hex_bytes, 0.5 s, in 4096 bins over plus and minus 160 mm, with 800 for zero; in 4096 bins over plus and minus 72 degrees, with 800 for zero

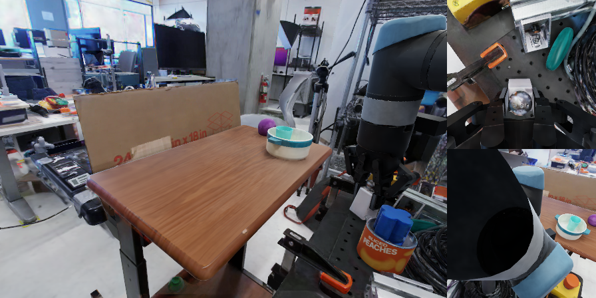R 298 237 373, 12 99 4, 30 0 -95, 30. Camera 251, 2 38 92, 100 -6 0

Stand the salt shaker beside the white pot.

81D7F66D87F97FC80CFFF
